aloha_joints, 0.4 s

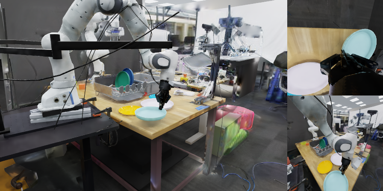R joints -34 39 8 -113 -20 137 -111, 482 -260 75, -25 -4 -97, -95 -17 26, 3. Camera -220 -1120 476, 53 80 -28, 83 -56 0
[-0.595, 0.682, 0.148, -1.964, -0.357, 2.394, -1.936, 0.03]

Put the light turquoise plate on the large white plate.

[-0.525, 0.730, 0.164, -1.872, -0.360, 2.346, -1.912, 0.00]
